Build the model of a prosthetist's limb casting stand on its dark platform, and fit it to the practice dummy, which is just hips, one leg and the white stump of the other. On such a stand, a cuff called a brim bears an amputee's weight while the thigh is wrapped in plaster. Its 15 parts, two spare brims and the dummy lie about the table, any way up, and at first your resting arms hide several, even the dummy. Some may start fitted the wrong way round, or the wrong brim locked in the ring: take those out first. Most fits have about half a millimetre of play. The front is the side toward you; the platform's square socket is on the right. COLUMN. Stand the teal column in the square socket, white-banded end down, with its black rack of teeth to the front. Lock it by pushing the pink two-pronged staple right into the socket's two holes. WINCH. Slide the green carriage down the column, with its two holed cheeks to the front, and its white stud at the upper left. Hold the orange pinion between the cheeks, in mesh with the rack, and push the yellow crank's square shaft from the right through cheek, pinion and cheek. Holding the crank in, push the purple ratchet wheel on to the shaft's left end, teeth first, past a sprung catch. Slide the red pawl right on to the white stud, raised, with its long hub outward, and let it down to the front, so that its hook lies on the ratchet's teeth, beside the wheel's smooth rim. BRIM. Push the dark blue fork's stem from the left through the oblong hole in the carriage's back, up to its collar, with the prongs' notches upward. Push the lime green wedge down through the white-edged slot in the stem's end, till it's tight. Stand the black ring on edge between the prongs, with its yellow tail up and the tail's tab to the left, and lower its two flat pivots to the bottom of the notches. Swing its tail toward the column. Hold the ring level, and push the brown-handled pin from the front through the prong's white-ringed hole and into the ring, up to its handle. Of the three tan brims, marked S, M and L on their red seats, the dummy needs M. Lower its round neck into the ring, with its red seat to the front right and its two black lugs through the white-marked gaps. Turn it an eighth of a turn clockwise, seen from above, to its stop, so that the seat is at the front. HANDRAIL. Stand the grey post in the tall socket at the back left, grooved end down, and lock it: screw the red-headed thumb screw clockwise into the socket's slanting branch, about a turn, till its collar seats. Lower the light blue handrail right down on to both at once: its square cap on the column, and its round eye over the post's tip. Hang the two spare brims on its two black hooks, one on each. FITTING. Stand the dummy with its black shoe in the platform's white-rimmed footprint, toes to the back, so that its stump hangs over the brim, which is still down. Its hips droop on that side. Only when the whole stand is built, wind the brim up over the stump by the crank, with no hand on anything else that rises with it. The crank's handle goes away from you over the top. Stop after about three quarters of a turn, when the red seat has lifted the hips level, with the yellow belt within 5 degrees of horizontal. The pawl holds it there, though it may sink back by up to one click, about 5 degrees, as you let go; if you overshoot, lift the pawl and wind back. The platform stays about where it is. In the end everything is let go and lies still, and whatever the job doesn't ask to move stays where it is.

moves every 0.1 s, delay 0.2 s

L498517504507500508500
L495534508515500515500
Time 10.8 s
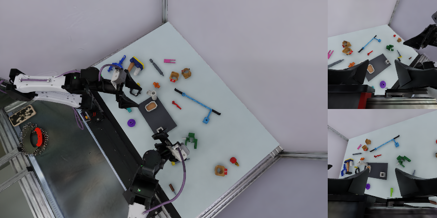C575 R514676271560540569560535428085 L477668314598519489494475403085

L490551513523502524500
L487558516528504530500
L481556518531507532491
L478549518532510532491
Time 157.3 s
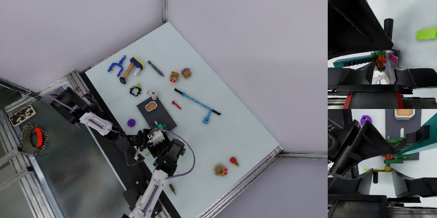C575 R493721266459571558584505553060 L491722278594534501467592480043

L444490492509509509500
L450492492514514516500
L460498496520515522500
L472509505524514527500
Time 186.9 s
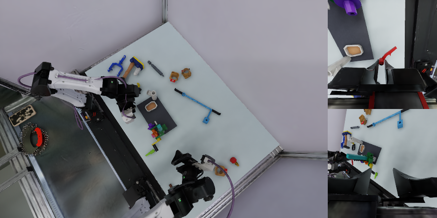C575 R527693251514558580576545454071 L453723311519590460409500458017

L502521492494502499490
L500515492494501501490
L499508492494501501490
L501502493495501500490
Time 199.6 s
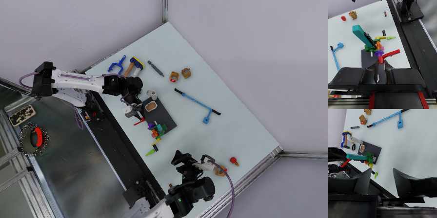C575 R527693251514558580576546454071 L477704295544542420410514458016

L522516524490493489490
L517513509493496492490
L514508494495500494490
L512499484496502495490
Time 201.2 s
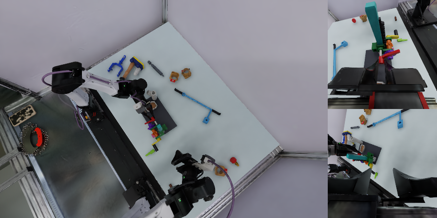C575 R527693251514558580576546454071 L487716297552526419415513449017

L500499502
hold
hold
hold
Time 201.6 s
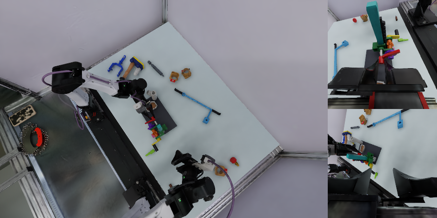C575 R527693251514558580576546454071 L488716298553526420415514448017

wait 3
L501499500
L503500501502499500490
L503500500
L503499499
L502498498
L502497497
L502497496
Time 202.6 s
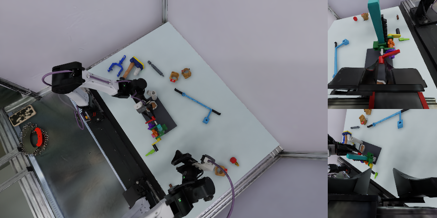C575 R527693251514558580576546454071 L488716299554527421416513447017

L502497495
L503497495
L503497496
L504496495
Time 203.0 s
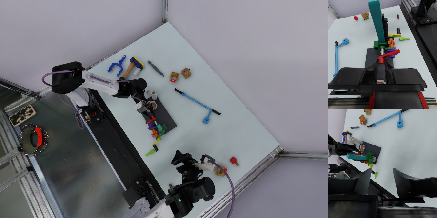C575 R527693251514558580576546454071 L488717299555528421417514447017

L504496495
L505496495
L505496495
L505496495499501499490
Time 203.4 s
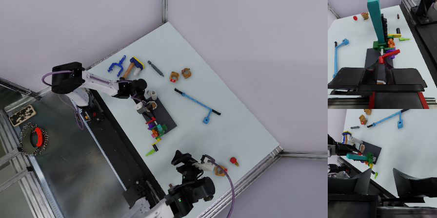C575 R527693251514558580576546454071 L488717298555528421416514447017

L505496495
L505495496
L505496496
L505496497
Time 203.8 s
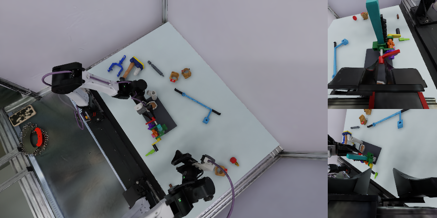C575 R527693251514558580576546454071 L488717298554528421416513447017

L505496497
L505496497
L505497498
L504498499
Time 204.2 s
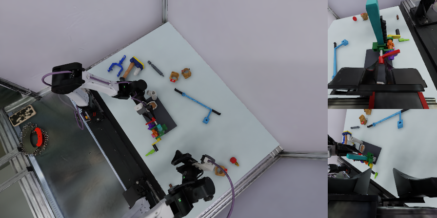C575 R527693251514558580576546454071 L488716297554528421416513447017

L503499500
L502500500
hold
hold
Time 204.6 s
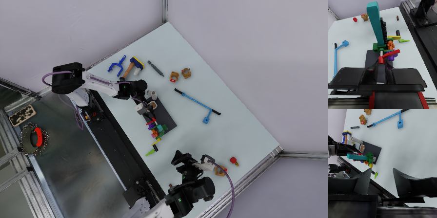C575 R527693251514558580576546454071 L489716297554527421416513447017

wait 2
L500500499501502501490
L500501499502503502490
L501499498502502502490
L502498497502502500490
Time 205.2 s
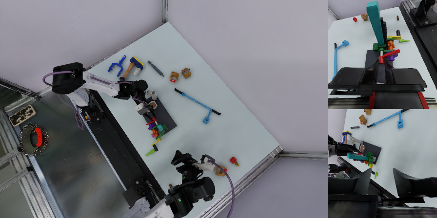C575 R527693251514558580576546454071 L489716297554528421416513447017

L503497497
L504497496
L505497496
L505497496501500497490
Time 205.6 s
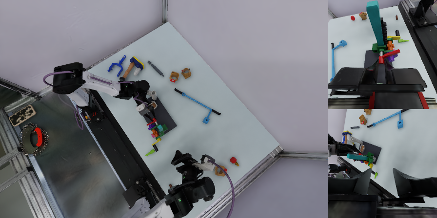C575 R527693251514558580576546454071 L490716296552530420415511449017

L505497496
L505497495
L506497495
L506496495
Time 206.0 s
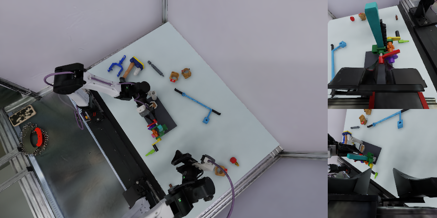C575 R527693251514558580576546454071 L491716294552530420415512449017

L505496495
L505496494500500498490
L504496495
L504497496
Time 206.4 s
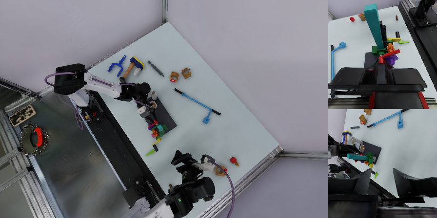C575 R527693251514558580576546454071 L491716293552530420415512449017

L504497496
L504497496
L504497496
L504497497
L503497497
L503497497
L503497496
L503497496
L501498499499501498490
L499500501497501498490
L499500500497501497490
L499499499498501497490
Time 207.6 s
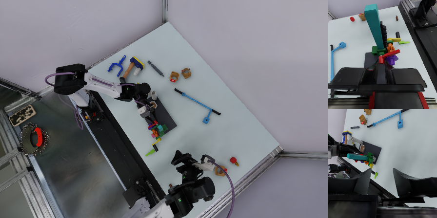C575 R527693251514558580576546454071 L491716293552530420415511449017

L499499498499501497490
L498499498
L499499498
L499499498
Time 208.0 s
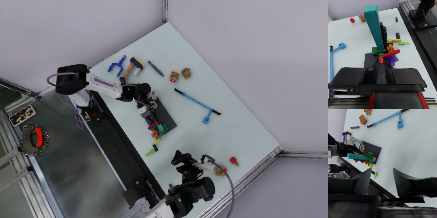C575 R527693251514558580576546454071 L492716292552528419414511449017

L500499498
L500499498
L500499498
hold
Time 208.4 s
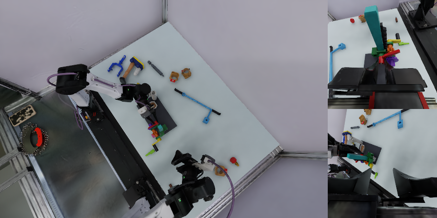C575 R527693251514558580576546454071 L492716292551528419414511449017

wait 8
L502498501504500492490
L504497503508500487490
L505496502510500482490
L505495502512500479490
L504494502514499477490
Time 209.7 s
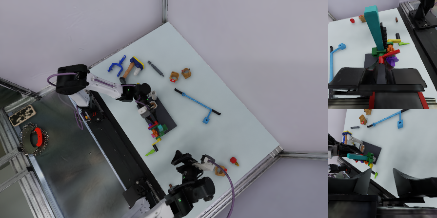C575 R527693251514558580576546454071 L492716292552527419414512450017

L504494501514499477490
L504493501515498476490
L504493501514498476490
L501496500513499480490
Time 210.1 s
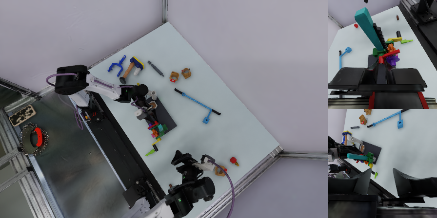C575 R527693251514558580576546454071 L492716292554526420416528453017

L498499499511499483490
L499499499509499488490
L499499499507499491490
L499499499505499494490
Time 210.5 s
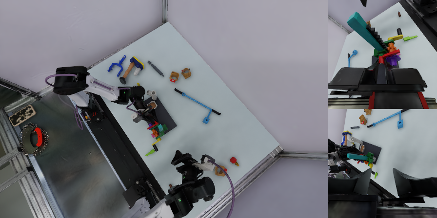C575 R527693251514558580576546454071 L492716292557525422421543456017

L499499499504499495490
L499499499504499495490
L499499499504499495490
L499499499504499495490
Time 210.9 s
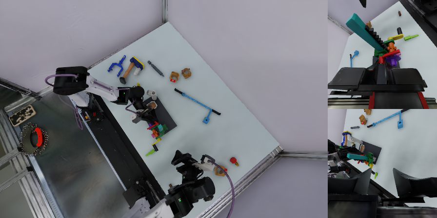C575 R527693251514558580576546454071 L492716292558524422422545456017

L499499499504499495490
L497501502502499497490
L496503506500499500490
L496503506500499500514
L496503506500499500512
L496503504500500500510
L494505503
L494507503
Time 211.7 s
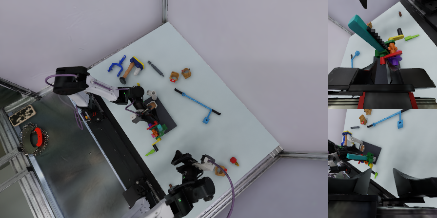C575 R527693251514558580576546454071 L492716292558524422423546456028

L494507503
L494506503
L494506503
L486504507502501501500
L479501510504501500500
L472497525503497503500
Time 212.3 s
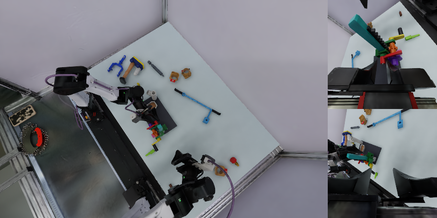C575 R527693251514558580576546454071 L492716293558524422423546456028

L470491539501493505500
L474487559498481514500
L476488570495472522500
L474487570492465528500
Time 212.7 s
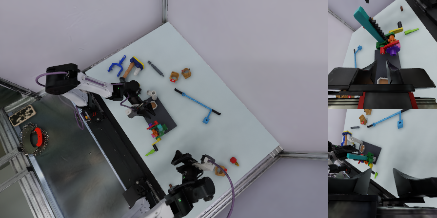C575 R527693251514558580576546454071 L486714303564526427426548452028

L473483571490461530500
L468480569489458529500
L462481568488456528500
L453487562487455527500
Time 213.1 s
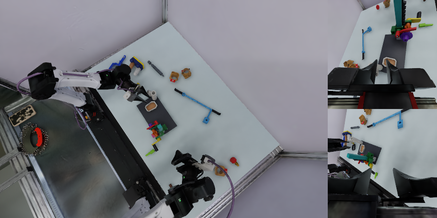C575 R527693251514558580576546454071 L481706326579534449439534428028

L448490558486454526500
L443494554487453523500
L441495551487452521500
L438500547489451518500
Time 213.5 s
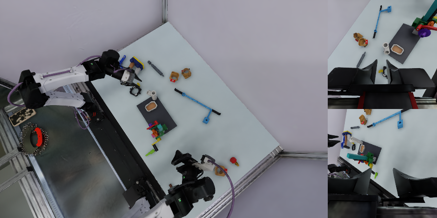C575 R527693251514558580576546454071 L469699346586547482470518406028

L437501546490451516500
L435505544491450514500
L435508544493449513500
L435512542494449511500
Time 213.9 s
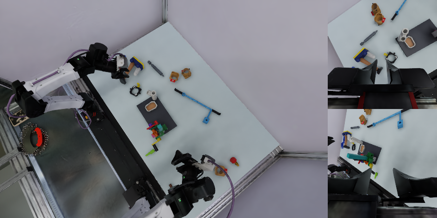C575 R527693251514558580576546454071 L453699361579560515512508401028

L434515540496449510500
L432523538498449509500
L431532535498449508500
L440537533500455507500
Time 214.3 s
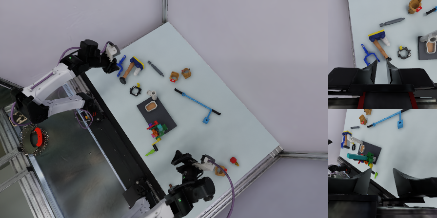C575 R527693251514558580576546454071 L435702374559567545555507417028

L450535534502460505500
L470531532503472503500
L484528530503482502500
L494522524502490502500
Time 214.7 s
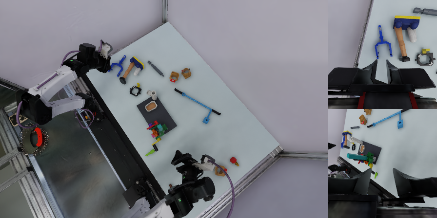C575 R527693251514558580576546454071 L418715382531574560583510444028

L497518518501493502500
L497509513502495501500
L496503508503495501500
L496499506503495500500
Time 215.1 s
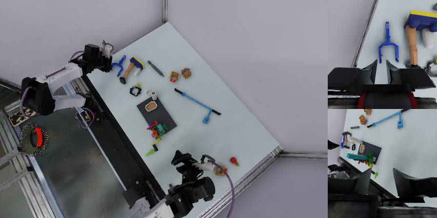C575 R527693251514558580576546454071 L417724387525576560586511451028

L496498504502496501500
L496499503502496501500
L495499502501496501500
L496499502501496501500
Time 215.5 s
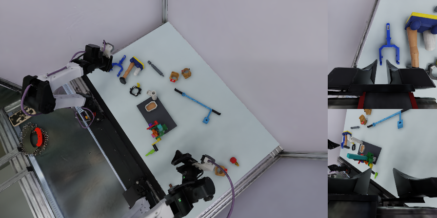C575 R527693251514558580576546454071 L417724388525575561587511451028

L497500501501497501500
L498500501
hold
hold
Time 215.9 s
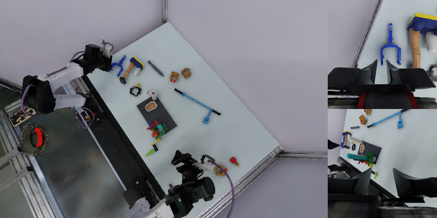C575 R527693251514558580576546454071 L416724389522575563588512454028

hold
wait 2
L502505502
L504510505499501499500
L505515508
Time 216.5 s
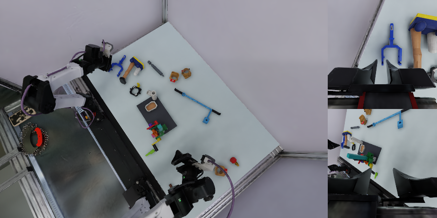C575 R527693251514558580576546454071 L415724389521574563589513455028

L506518510
L507518513
L508517516
L507513515
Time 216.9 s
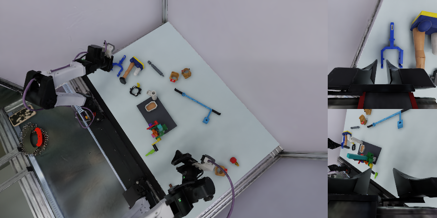C575 R527693251514558580576546454071 L416729391521576562589513455028

L506510513
L505504510
L504502508
L502502505
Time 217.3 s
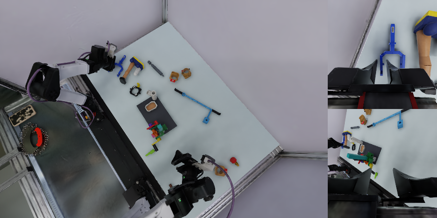C575 R527693251514558580576546454071 L417733394521575562588513455028

L502501503
L501501502
L501502501
L501502501
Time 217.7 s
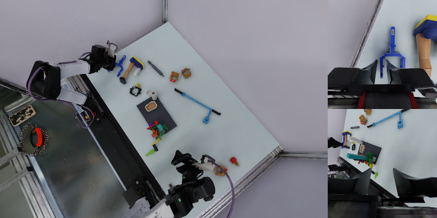C575 R527693251514558580576546454071 L418733395521574563589513455028

L501502501
hold
hold
L501498501
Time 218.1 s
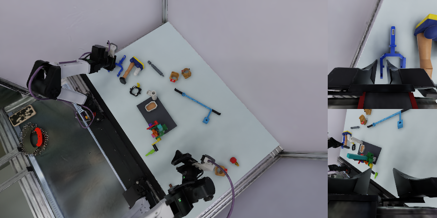C575 R527693251514558580576546454071 L418734395521575563589512455028

L501498501
L501498501
L501498501
L500498501
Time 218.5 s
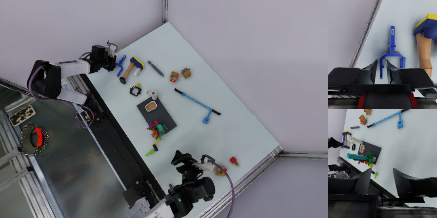C575 R527693251514558580576546454071 L418734395522575562589511455028

L500498501
L500498501
L500498501
L500498501
L500498501
L500498501
L500499501
L500499501
L501499501
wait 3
L500499501500500500472
L500499501500500500472
L500500500500500500483
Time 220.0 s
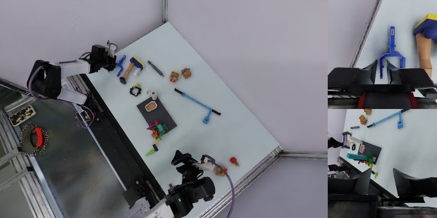C575 R527693251514558580576546454071 L418734395522575562588512455023

L500500499499500500493
L500500500499500500493
L500500500499500500493
hold
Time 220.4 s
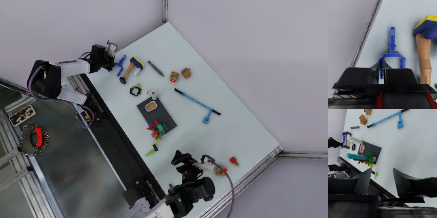C575 R527693251514558580576546454071 L418734396522575563588512455008

hold
L499502499
hold
hold
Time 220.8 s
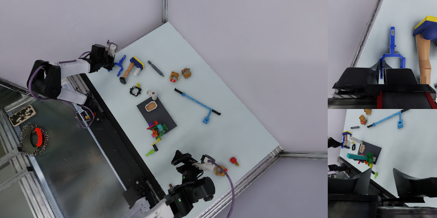C575 R527693251514558580576546454071 L418734396522575562588512455008

hold
hold
L498497494498500501493
L496494490495500502493
L498480487494501502493
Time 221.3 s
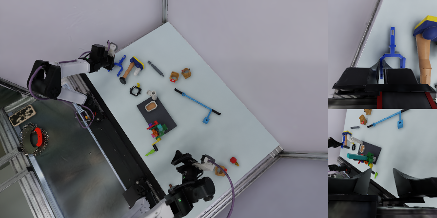C575 R527693251514558580576546454071 L418734396522575562588511455008

L500468485494502501493
L518454485492507496493
L536448483489513492493
L555451475484521490493
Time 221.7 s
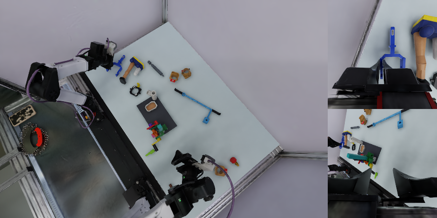C575 R527693251514558580576546454071 L418728394522578559588510454008

L566457466481527489493
L568468453478531491493
L566474446477533492493
L562476437479535494493
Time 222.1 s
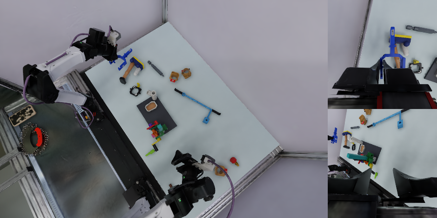C575 R527693251514558580576546454071 L434708393541578548578498437008

L559474433481537494493
L555475428484540494493
L551476425485542494493
L545480421488544494493
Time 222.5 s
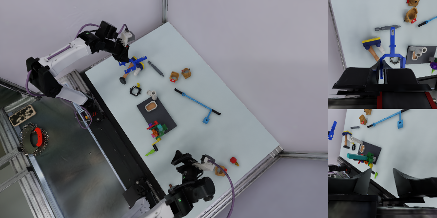C575 R527693251514558580576546454071 L455699379558579519552482416008

L542482418490546494493
L537487417493548493493
L534490418495549492493
L531499422499549490493
